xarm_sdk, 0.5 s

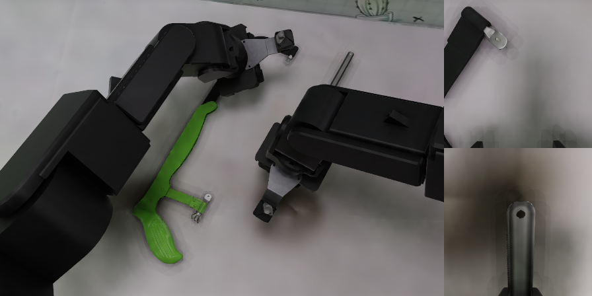R 416 -119 39, 1 1 -100, 50 87 2, 10. L 596 -70 39, 24 -46 -85, -96 -21 -16, 35. Camera 242 -21 781, 27 1 -96, 0 -100 -1
right.set_servo_cartesian([416.1, -119.4, 38.7, 179.0, 0.3, 150.0])
right.set_gripper_position(85)
left.set_servo_cartesian([596.3, -69.5, 38.6, -169.2, -29.7, -83.2])
left.set_gripper_position(296)

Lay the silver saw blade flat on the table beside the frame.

right.set_servo_cartesian([409.3, -136.0, 19.6, 179.7, 0.2, 150.0])
right.set_gripper_position(0)
left.set_servo_cartesian([596.3, -69.3, 38.4, -169.3, -29.7, -83.2])
left.set_gripper_position(305)
